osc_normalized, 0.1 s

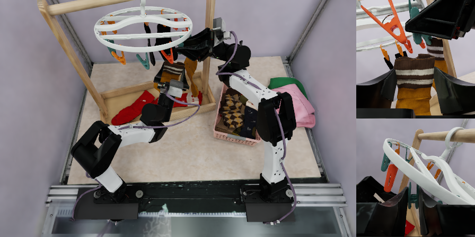R 409 35 434, -4 91 42, 97 -7 24, 19. L 387 59 350, 81 -27 52, -13 -95 -28, 70. Camera -158 16 955, 48 4 -88, 0 -100 -4

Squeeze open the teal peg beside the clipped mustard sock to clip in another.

[0.002, -0.003, 0.002, 0.000, 0.000, 0.000, 1.00, 0.023, 0.008, 0.000, 0.018, -0.011, 0.010, -0.39]
